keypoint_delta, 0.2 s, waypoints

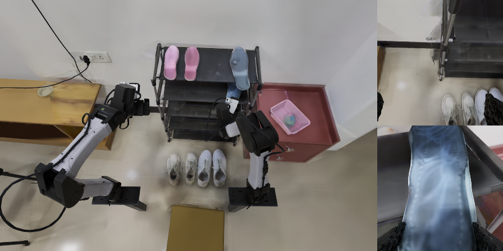R 201 922 602, 31 43 85, 93 5 -36, 57. L -241 730 498, 6 71 70, 100 -1 -8, 90. Camera 1118, -2 88 47, 100 2 0

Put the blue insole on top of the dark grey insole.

R499492492508503496489501505 L500500500500500500500500500
